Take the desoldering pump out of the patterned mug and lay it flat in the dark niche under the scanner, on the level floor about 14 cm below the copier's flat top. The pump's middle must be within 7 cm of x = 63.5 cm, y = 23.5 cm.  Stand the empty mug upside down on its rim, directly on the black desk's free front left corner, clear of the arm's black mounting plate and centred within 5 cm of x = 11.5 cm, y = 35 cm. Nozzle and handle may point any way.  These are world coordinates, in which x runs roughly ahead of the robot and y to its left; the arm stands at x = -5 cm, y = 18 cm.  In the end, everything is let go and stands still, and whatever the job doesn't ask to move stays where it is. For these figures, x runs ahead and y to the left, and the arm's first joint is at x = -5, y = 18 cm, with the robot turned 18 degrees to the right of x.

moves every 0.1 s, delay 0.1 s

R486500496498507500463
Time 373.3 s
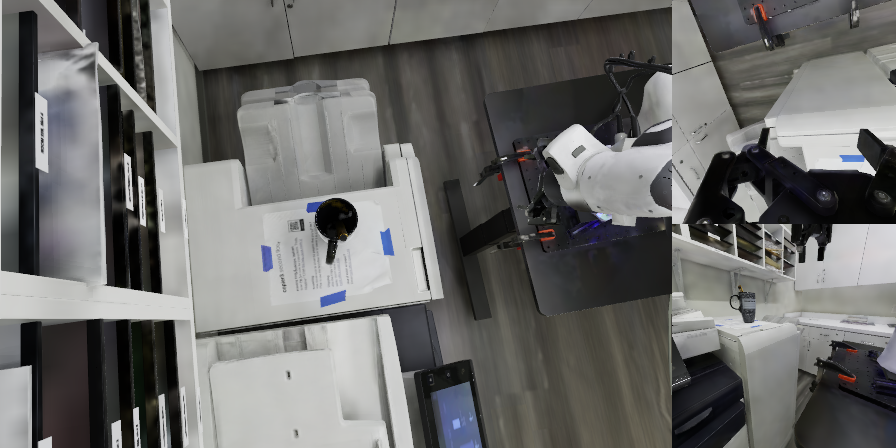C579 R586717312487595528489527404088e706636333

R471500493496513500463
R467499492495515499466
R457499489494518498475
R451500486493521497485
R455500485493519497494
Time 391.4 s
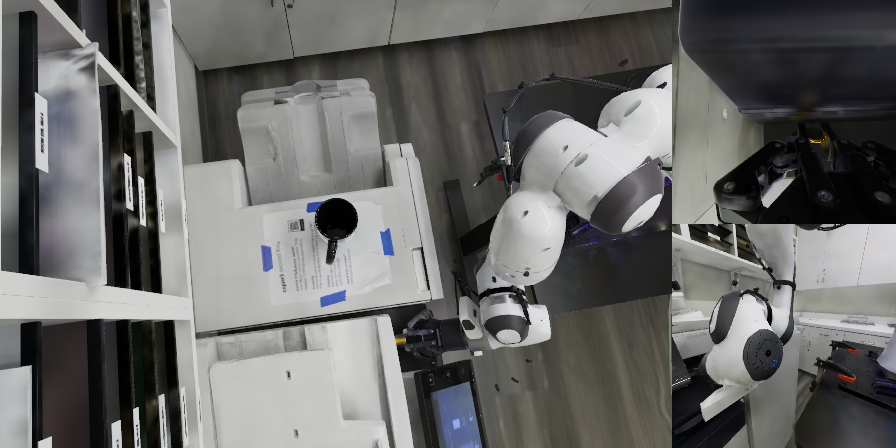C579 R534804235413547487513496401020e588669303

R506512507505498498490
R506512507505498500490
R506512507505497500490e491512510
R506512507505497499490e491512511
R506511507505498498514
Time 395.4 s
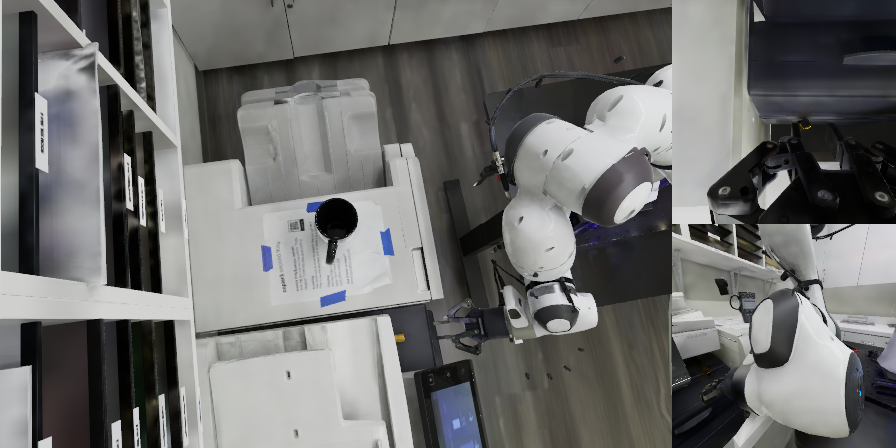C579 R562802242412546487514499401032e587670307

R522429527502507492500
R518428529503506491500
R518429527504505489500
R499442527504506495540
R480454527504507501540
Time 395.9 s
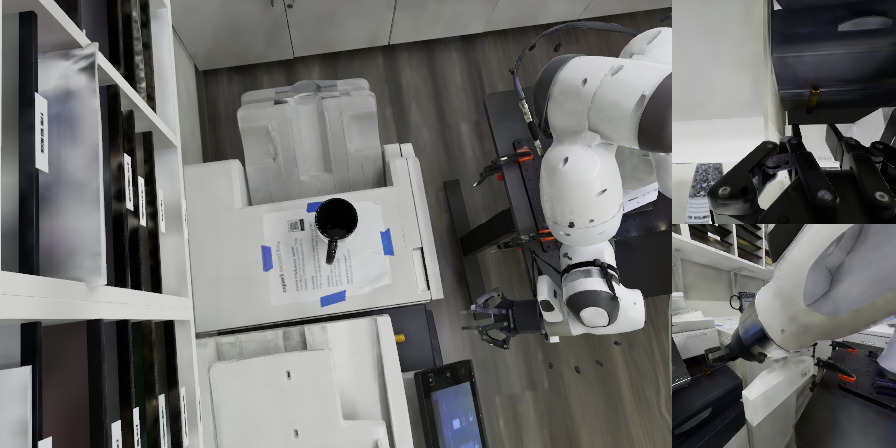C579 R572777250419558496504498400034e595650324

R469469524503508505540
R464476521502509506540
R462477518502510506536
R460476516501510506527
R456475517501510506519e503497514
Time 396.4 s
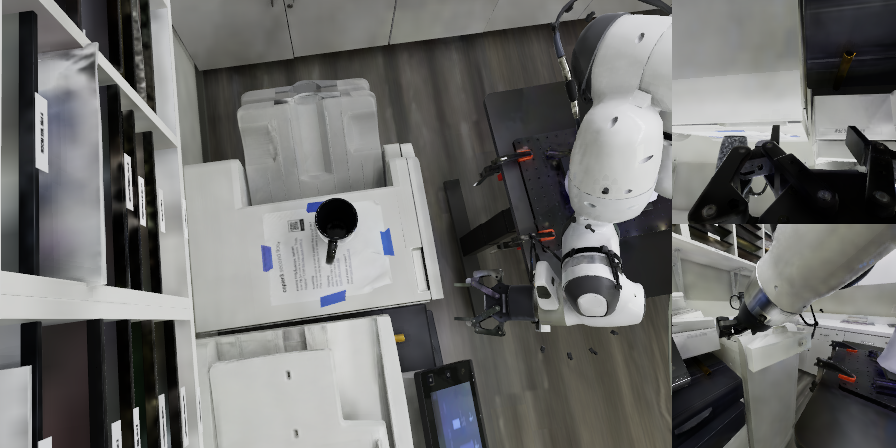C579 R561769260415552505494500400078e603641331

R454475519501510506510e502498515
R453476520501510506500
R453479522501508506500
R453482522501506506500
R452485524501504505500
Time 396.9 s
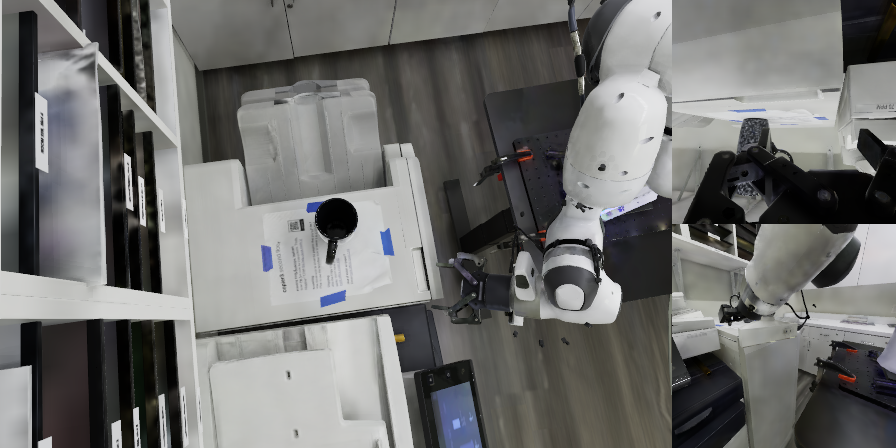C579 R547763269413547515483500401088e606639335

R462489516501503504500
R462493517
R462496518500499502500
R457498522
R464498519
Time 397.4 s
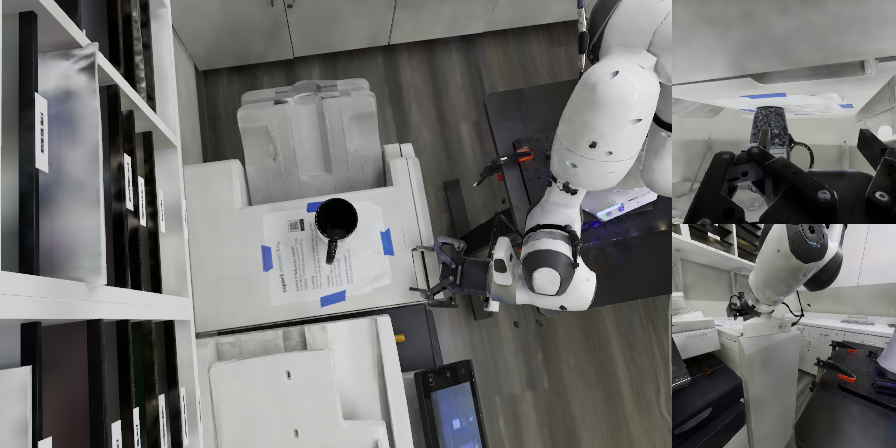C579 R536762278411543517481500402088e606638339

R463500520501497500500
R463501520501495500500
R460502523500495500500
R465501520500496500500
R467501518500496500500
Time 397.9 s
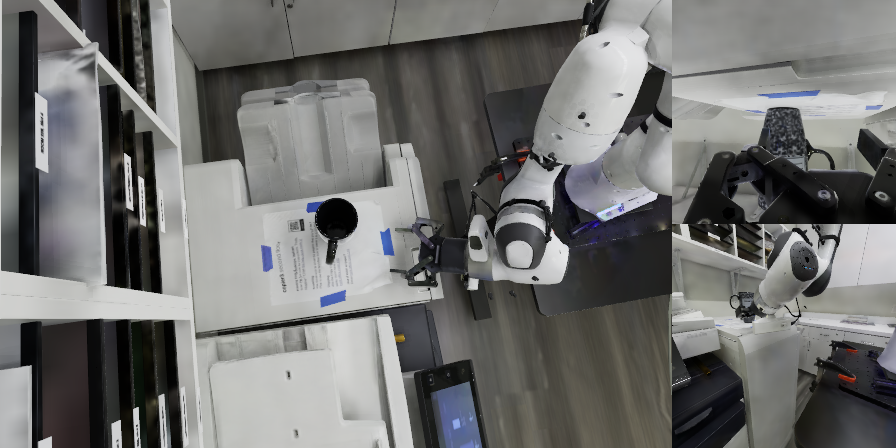C579 R525765289411543514485500401088e607639345

R470500513501496501500
R472499510501496501500
R474499509
R477499506
R479499505
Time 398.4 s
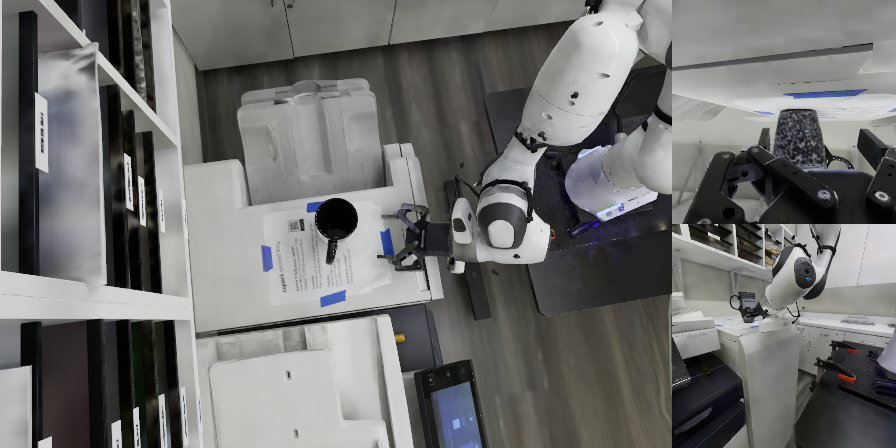C579 R519766295411543511488500401088e608639349

R480500503500498500500
R481500502
R480500503
R480500503499498500500
R482500501
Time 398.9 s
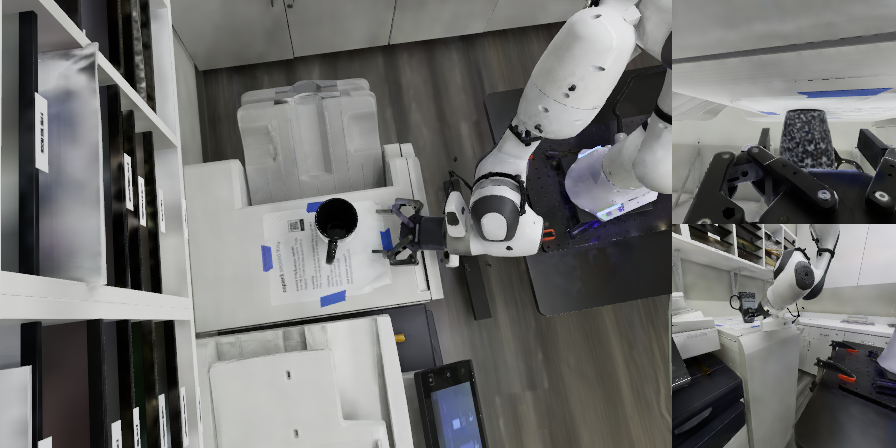C579 R516766298410543510489500401088e608639350

R484500500
R486500498
R487500496
R488499495
R488499495
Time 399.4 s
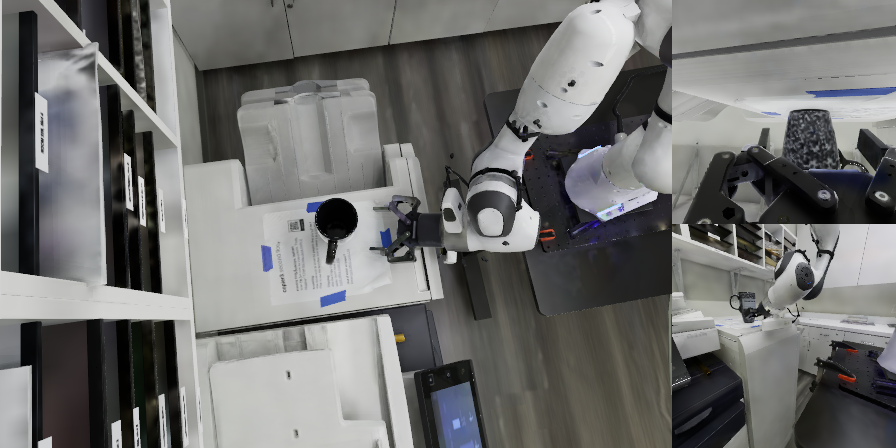C579 R515766299410543509490500401088e608640351

R489500496
R492501497
R496502498
R499501498
hold
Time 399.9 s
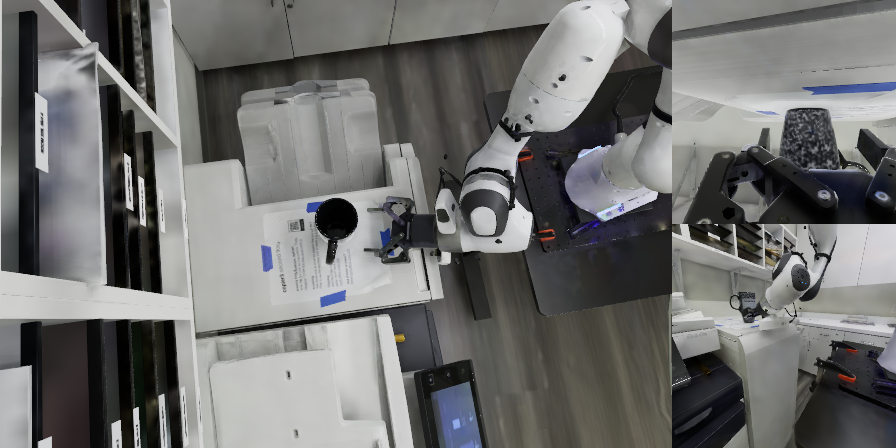C579 R512767298410544509490499400088e606642353

R502498499
R501497500
R501497501
R501498502
R501498502
R501498502
R501498502
R501498502
R502498502
R502498502
R502499501
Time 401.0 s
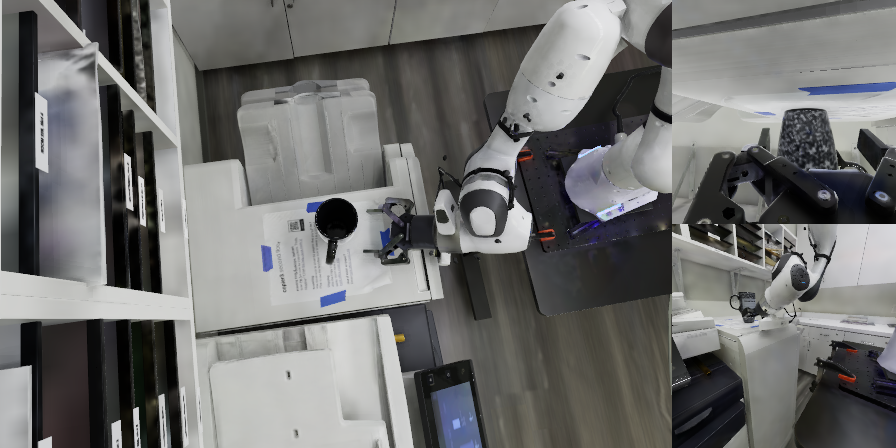C579 R512766298410544508491499400088e606642354

R502499501
hold
hold
hold
hold
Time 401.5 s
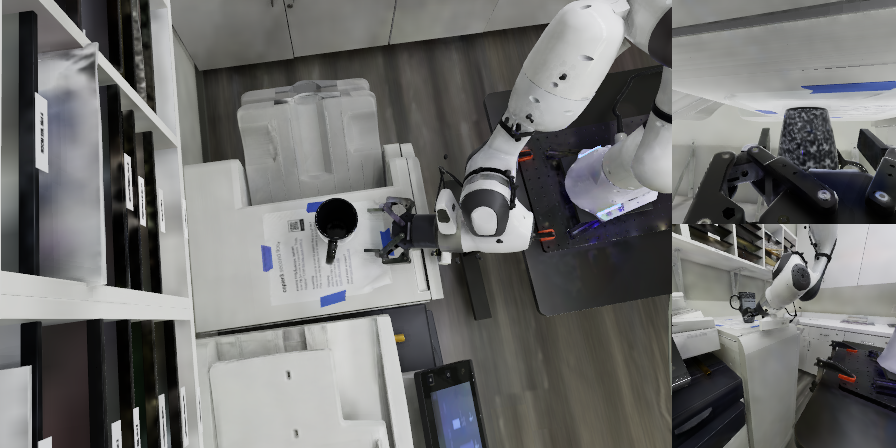C579 R512766298410543508491500400088e606642353

hold
R485502500
R470504500
R462506500
R454510499
R452514497e474526502
R458516495e476525500
R465515494501498498500
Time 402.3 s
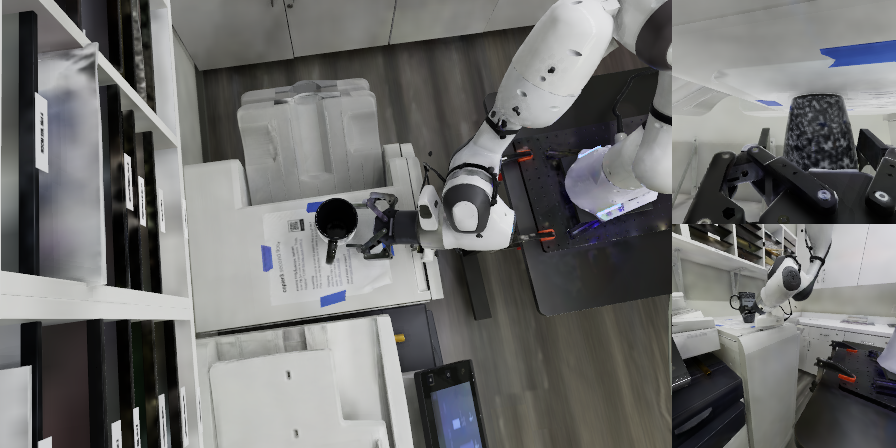C579 R501764301410542510488499401088e604644354

R476512493501498498500
R484510494501498498500
R490510495501498498500
R493510495501498498500
R494511495501498498500
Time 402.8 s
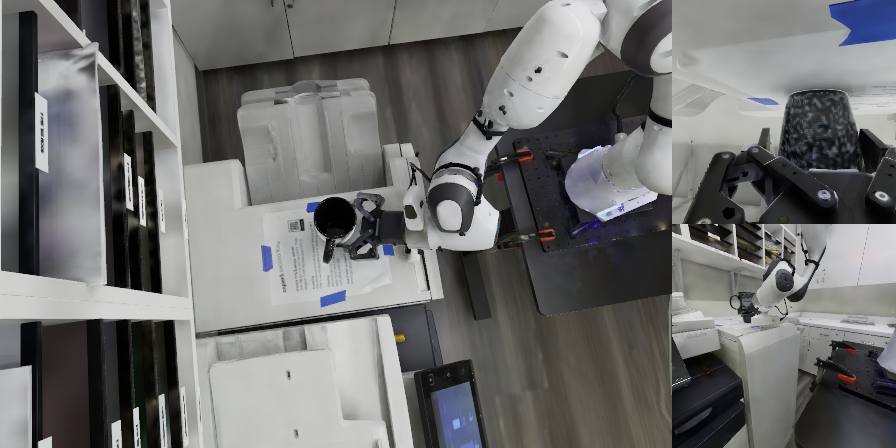C579 R495765300410542510488499401088e601647353

R494511495501498498500
R494511495501498498500
R494510496
R495507496
R497505498
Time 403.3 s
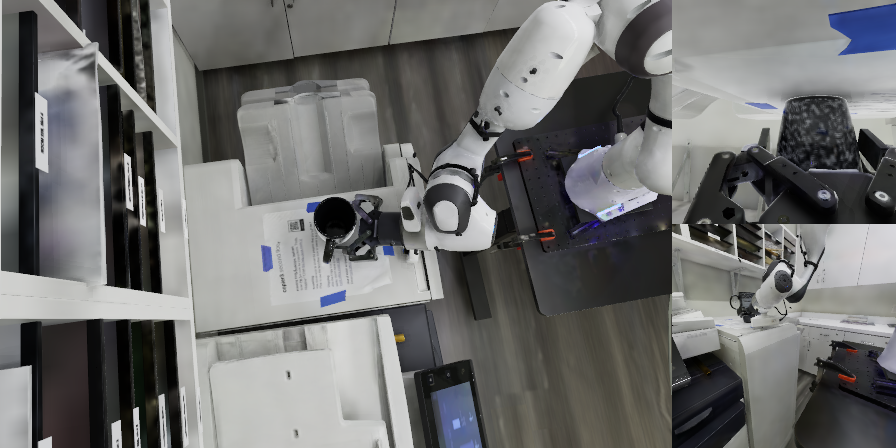C579 R494767300410543509490500401088e600648353

R499502499
R500499500500499500495
R501498500500500500495
R501497501
R501497501
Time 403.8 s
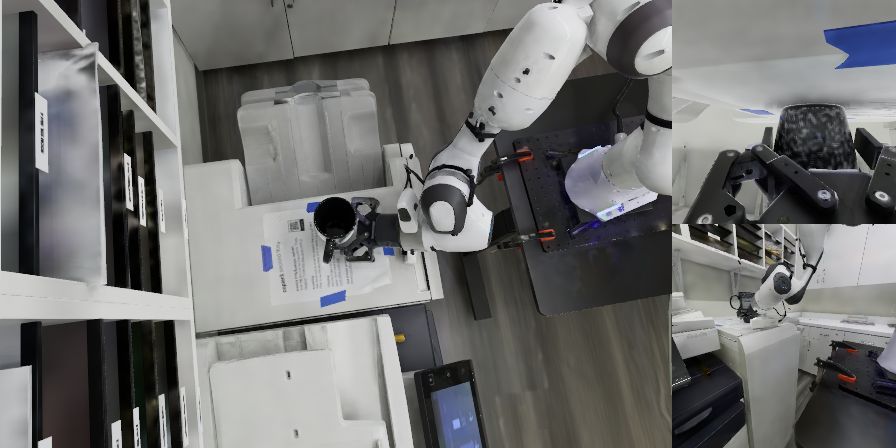C579 R493768299410543508490500400083e599650354

R501497501
R501497501
R501497501
R501497501
R501497501
R501497501
R502498501500500500460
R502499500500500500460
R502500500500500500460
R502500500500500500460
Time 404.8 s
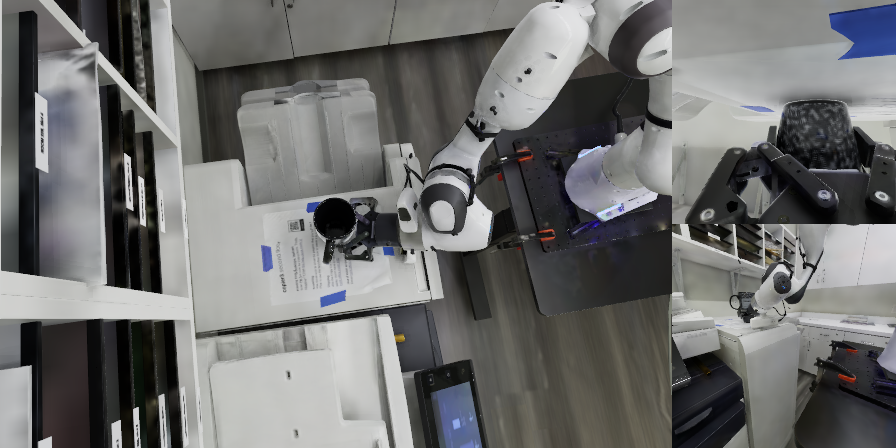C579 R493767299410543508491500400075e599649354

R502500500500500500460
R502500500500500500460
R502500500
R502500500
R502500500
hold
R501491501
R501481501
R500465501504501500490e522472483
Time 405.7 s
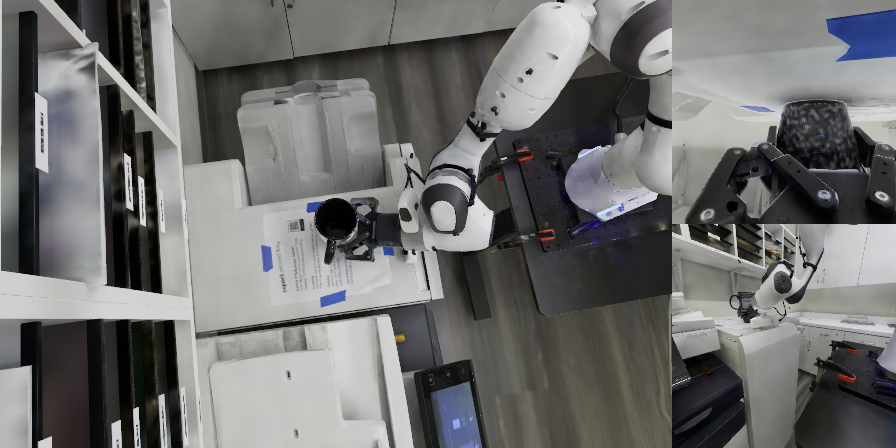C579 R494767299411544508491500400075e600647353

R498449502509500500490e531463475
R495452503509500502490
R495461501507499503490
R496475502505499503490
R496486502504500502490
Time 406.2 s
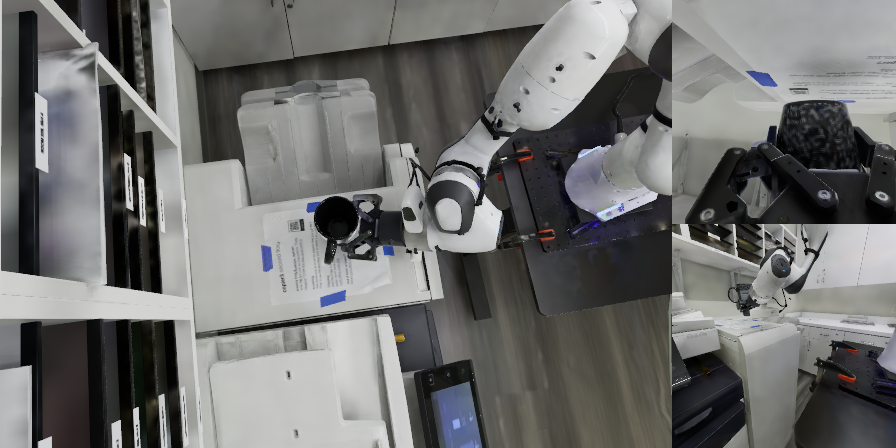C579 R495757299411545511490506401075e606641349

R495491501502500502490
R493492500
R492492500
R493492500
R493493499
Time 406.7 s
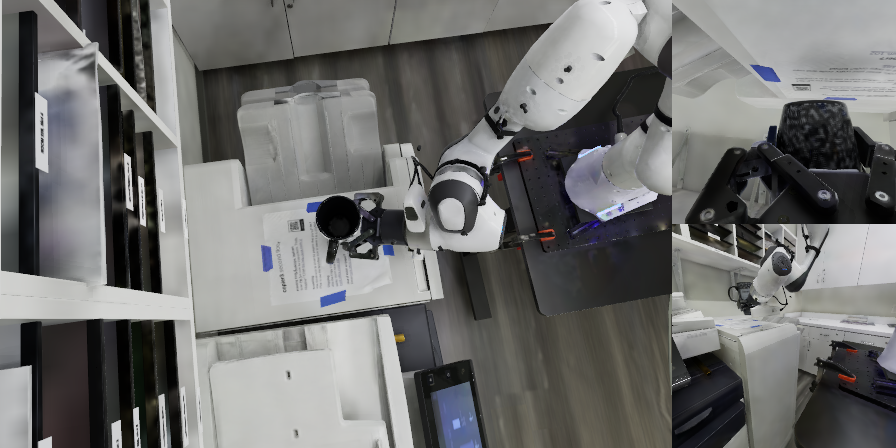C579 R495756300411544512491507401075e607639347

R495495499
R497498499
hold
hold
hold
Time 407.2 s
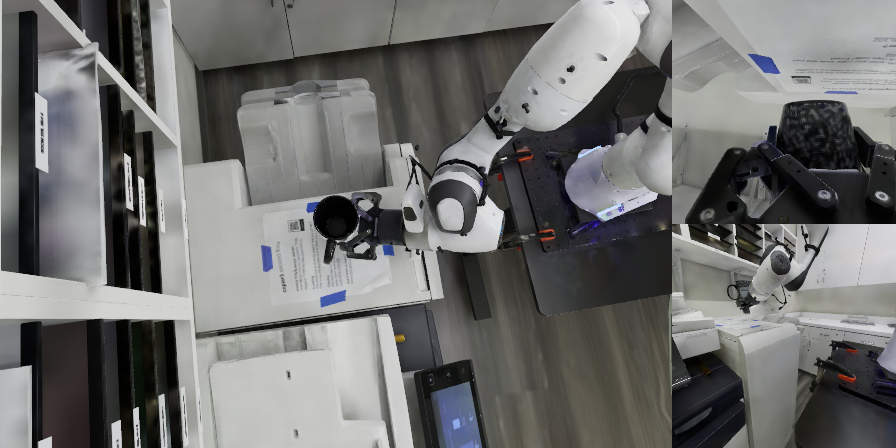C579 R494754299410543512491508401075e608638346

hold
R505499493504499493490
R511496486508497486490
R516492478511495480490
R518485473512494477490
R518480472512493477490
R519480472512493477490
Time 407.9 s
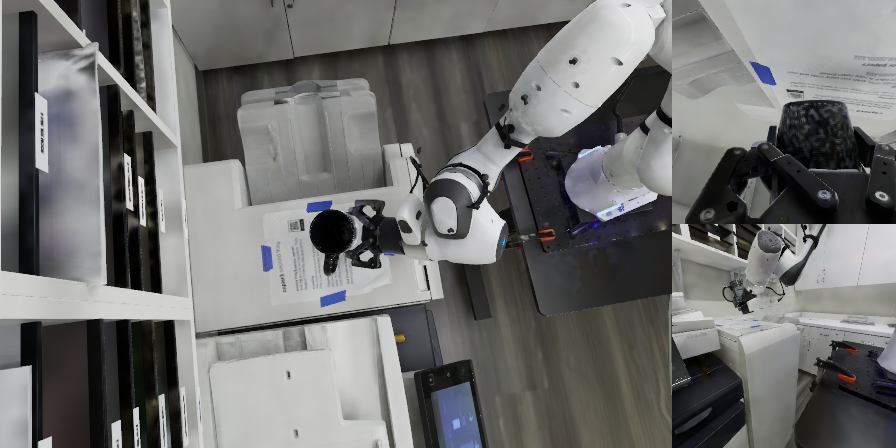C579 R499754294423561517496522403075e610636343

R520481474512492477490
R521484475512492477490
R523485478512492477490
R525486481512493478490
R528487486514494479490
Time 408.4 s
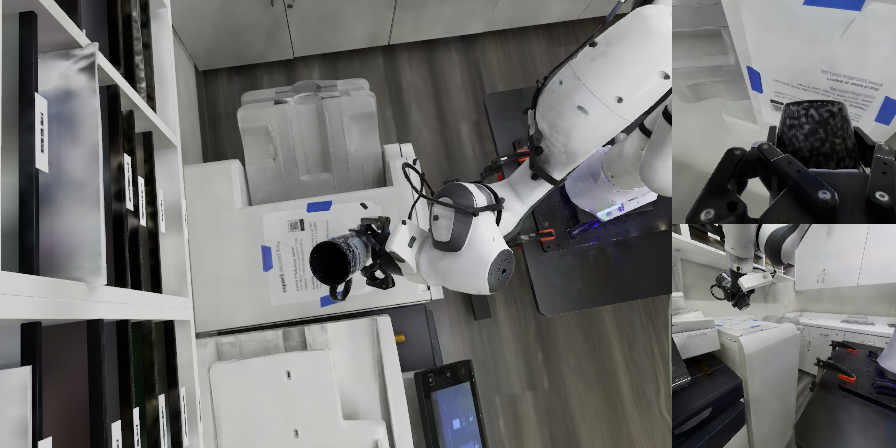C579 R508749285443579523512536408075e616632336

R531487488515495479490
R534487491516495479490
R536486493516495479490
R538486495516495479490e504498486
R539486497517495479490e502499486
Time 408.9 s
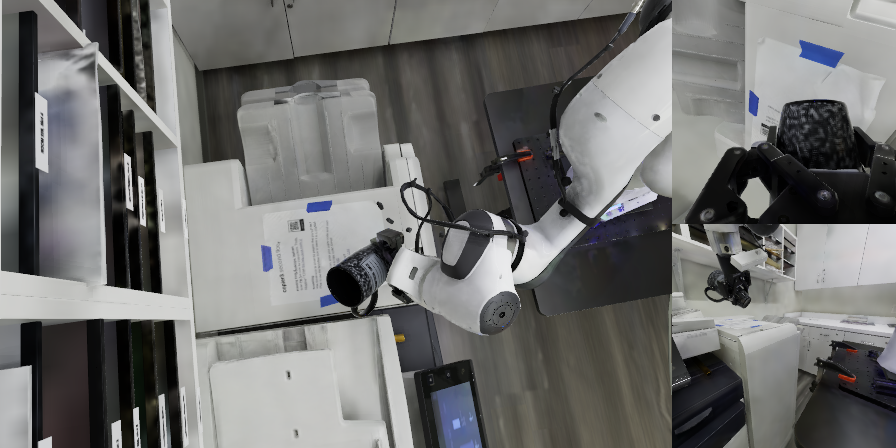C579 R523746281464585538530549418075e618630332

R541485499517496479490
R542485500517496480490
R543485501517496480490
R544487502517497480490
R531491501512498485490
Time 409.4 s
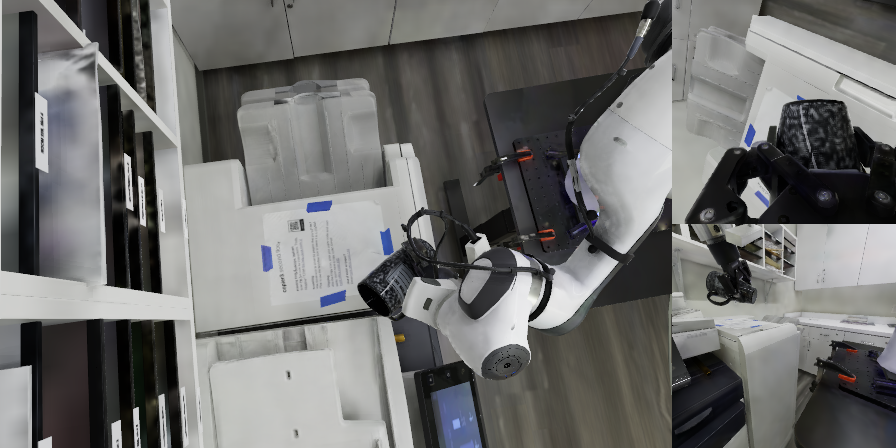C579 R541741281483580557547557433075e618630327

R531493501511498485490
R534495502511498484490
R529496503509499486490
R533495502510499485490
R536494502512499484490
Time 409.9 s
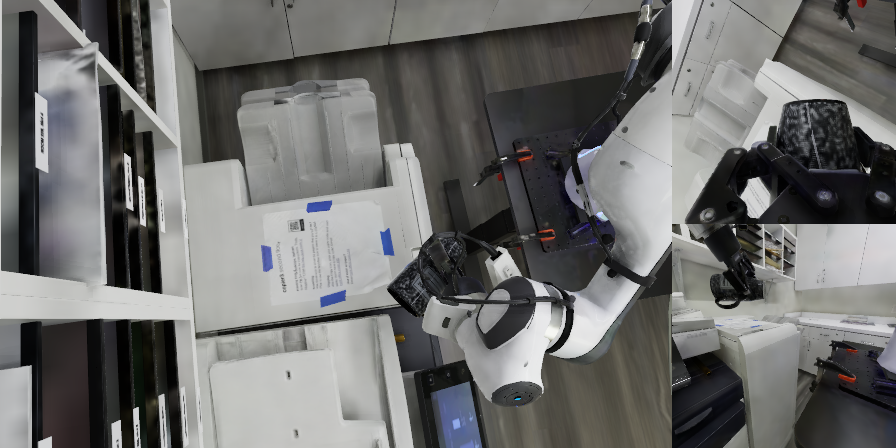C579 R553739282492573568557559443075e617631323

R532495502511499486490
R535495501511499485490e486511489
R537496502512500483490
R531496503511500485490
R534497502512500484490
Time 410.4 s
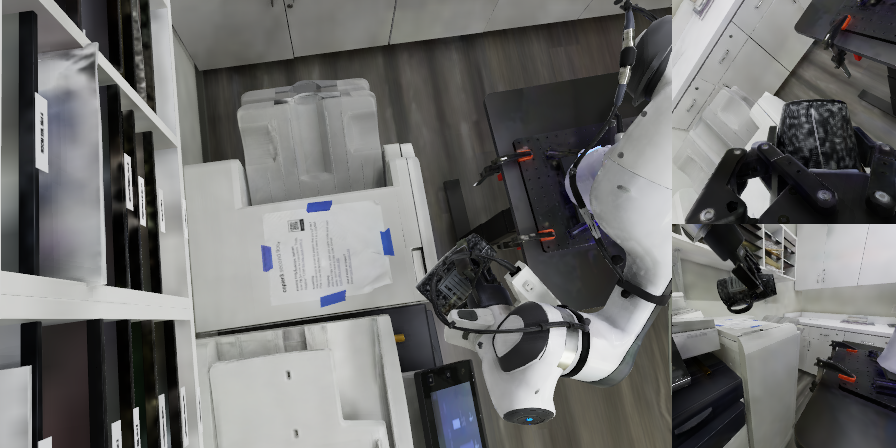C579 R568736284502562579569557454075e614633320

R537498502513501483490
R532498502512501485490
R534499501512502484490e481518484
R537500501513502483490
R532499501512502485490
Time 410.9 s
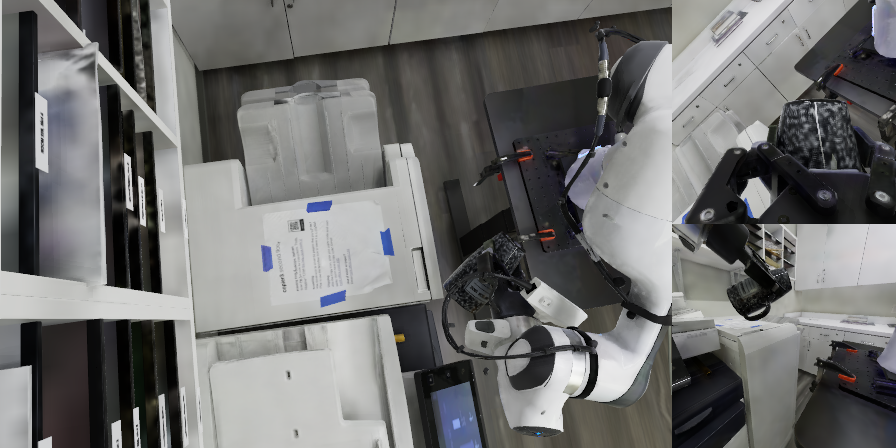C579 R584735285511546588579549464075e610638314

R535500501513502484490
R538501500514503483490
R532501500512504485490
R535504499513505485490
R538505498515506484490
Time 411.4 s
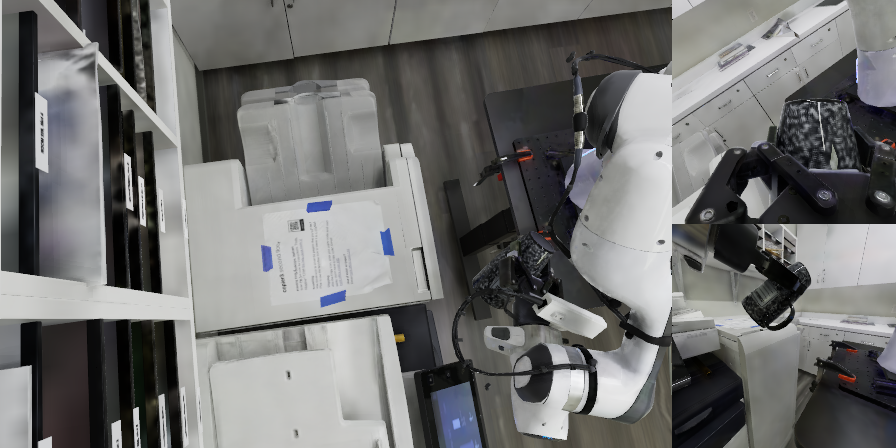C579 R597735285518530594588539471075e605644308

R532504498513506487490
R535507496514507486490
R538509495515508485490
R532507495514508487490
R533511494515509486490
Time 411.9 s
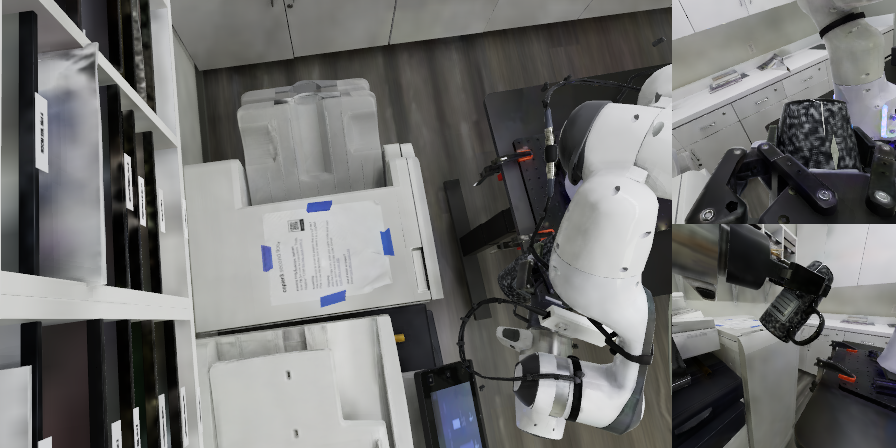C579 R611738285527512596592526471075e600652302

R536514492516510485490e480545477
R529512492514509488490e484539480
R531514491515509487490
R534514490516510485490
R528510491514509488490
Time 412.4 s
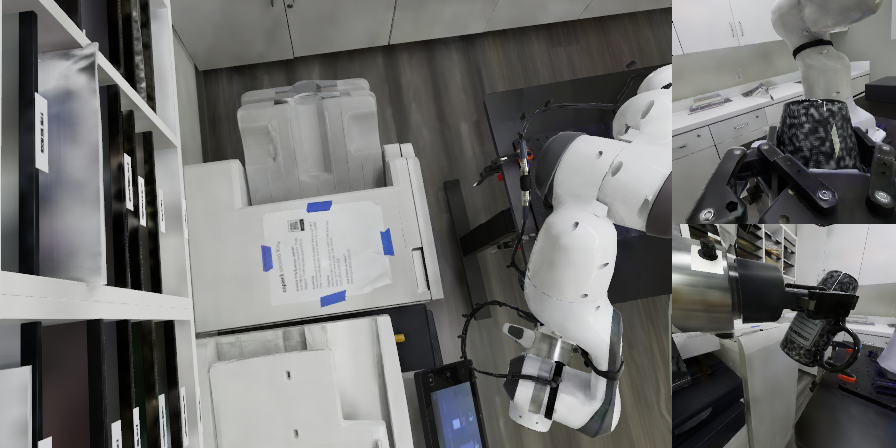C579 R624743283537494593592515465075e595664295

R531512491515510487490
R534514490516510485490
R528510491514509487490
R530515491515508486490
R531518491515509486490
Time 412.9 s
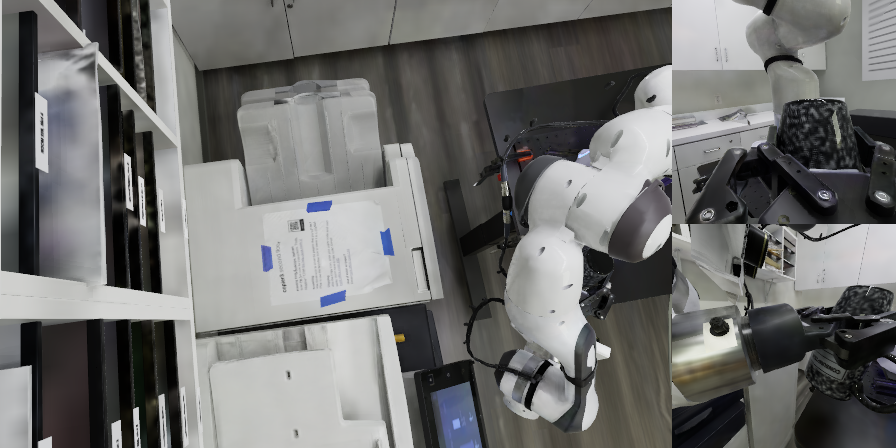C579 R636749280544476587590506456075e592677290

R529517491515508487490
R522522492513506490490
R515523493510504493490
R510522494508503495490
R507518494506503496490
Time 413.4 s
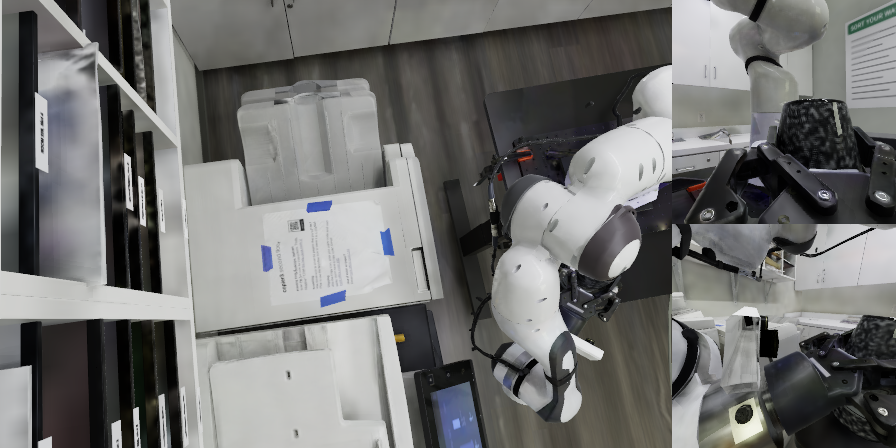C579 R643757279546463581587500451075e591691286

R505514495506503497490
R505511495505502497490
R504509496505502497490e502518495
R504506497505501498490
R504507498504501498490
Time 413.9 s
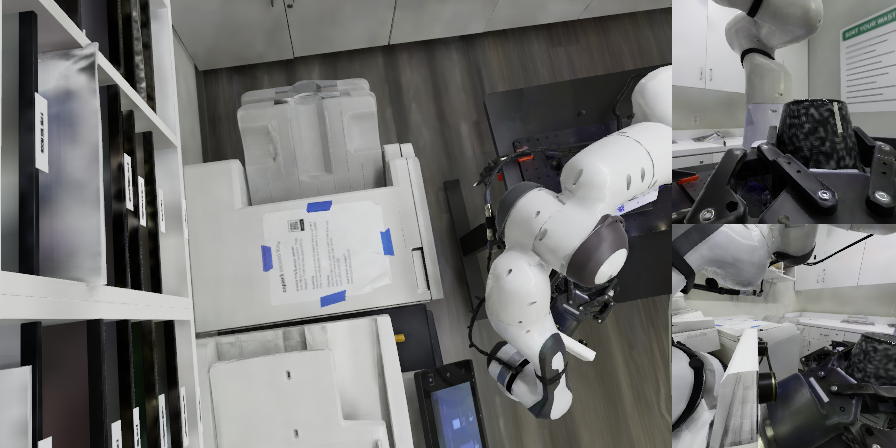C579 R644761278547460579586500449075e591697285

R503510499503500498490
R503512500503501498490
R503512500502501498490
R504512500
R504512501
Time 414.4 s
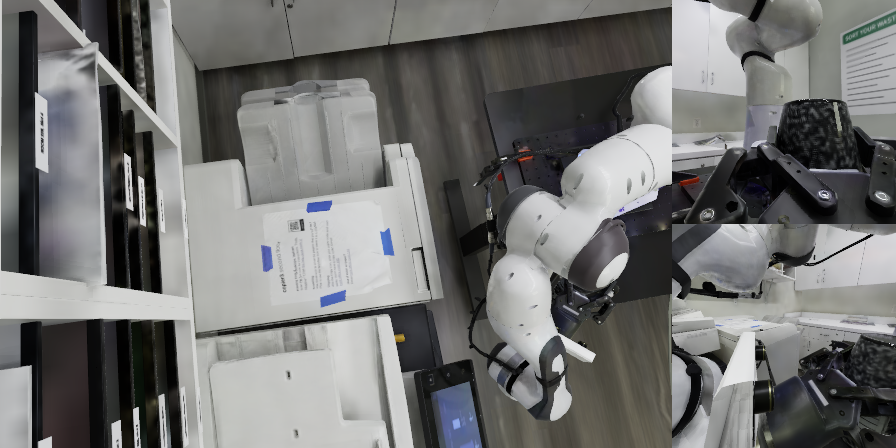C579 R644762277546458579586500450075e591698284

R504512501
R504512501
R504512501
R505512501
R505512502
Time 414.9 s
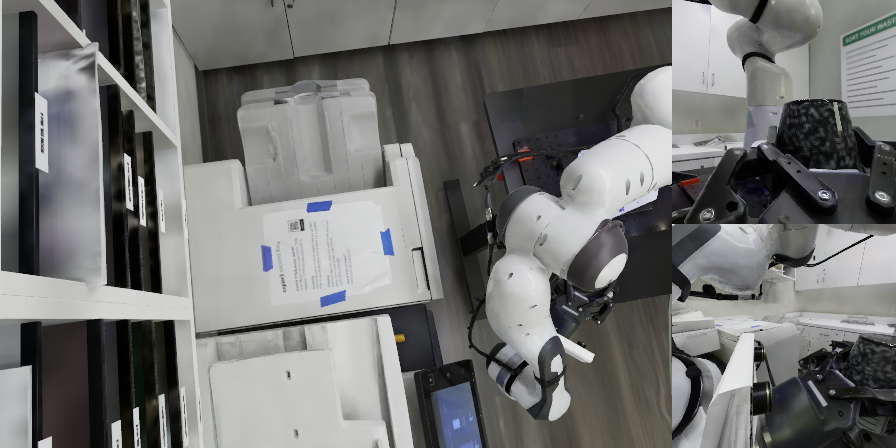C579 R644762277545458578586500450075e592699284

R505512502
R505512502
R505512502501502500514
R505512502501502500513
R505512502501501500513
R505511502501501500508
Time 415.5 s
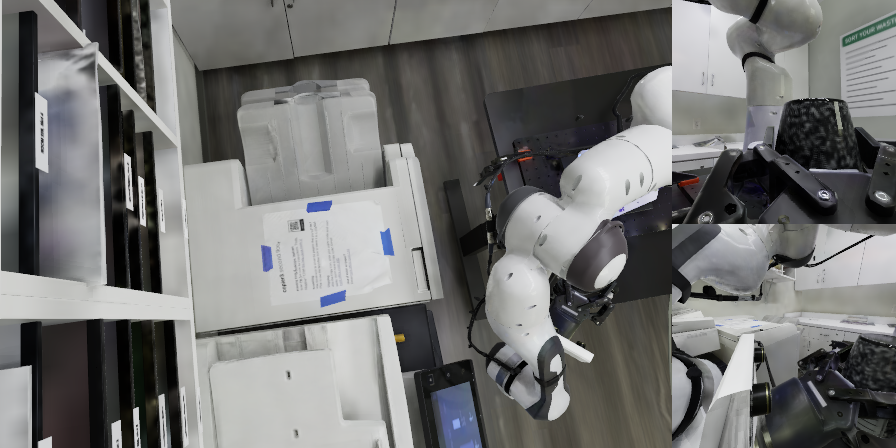C579 R644763277546457578586500449088e592699284

R504508501
R503504500
hold
hold
hold
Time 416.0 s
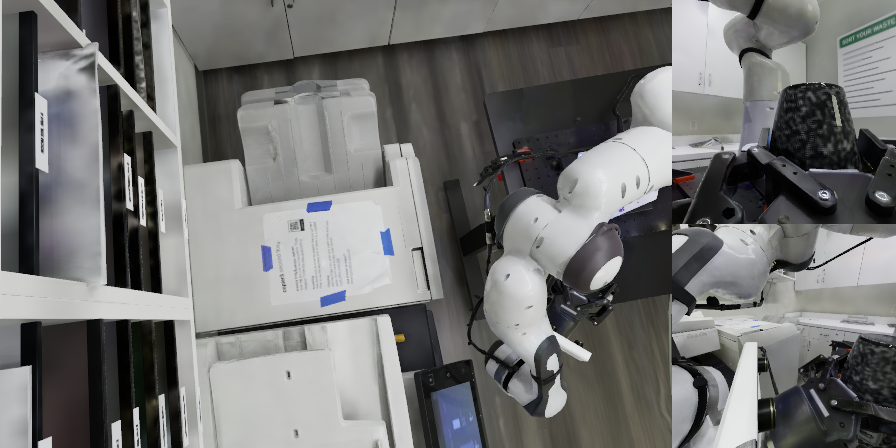C579 R645765277546457577586500448088e591699284

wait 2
R499487500498500502500
R498474499496500503500
R497455498490500506500
R497438498485500510500
R497425499480501513500
R497418503477501516500
R499437508483501514500e517401532
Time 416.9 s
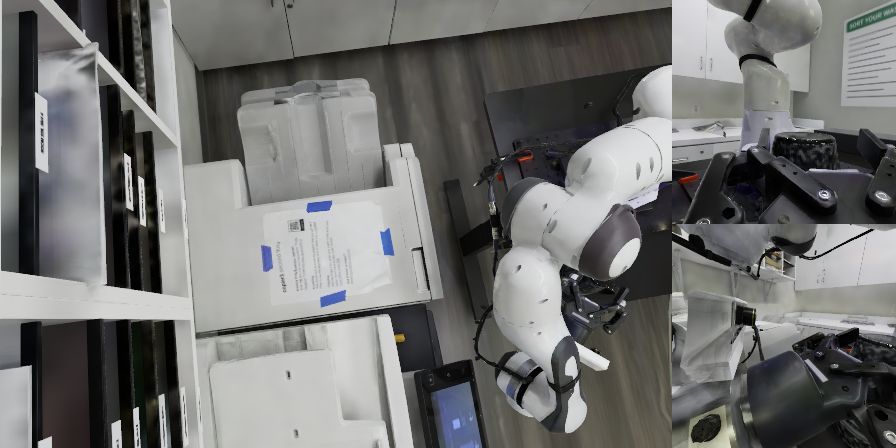C579 R644749273548473584586496449088e592685287

R501459513490501511500e517428523
R504481515496502506500
R506493513
R506498510
R504498507501503499500
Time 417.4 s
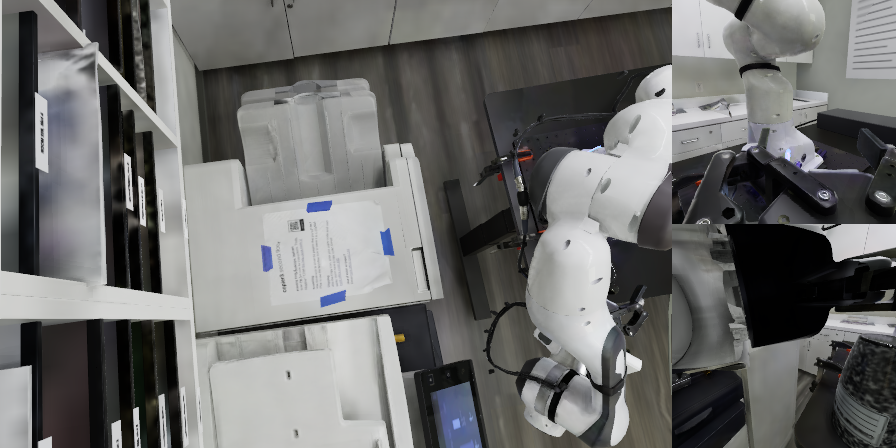C579 R644739275549486586587500451088e595666293

R501497505
R499496502
R499496500
R499497499
R500497499
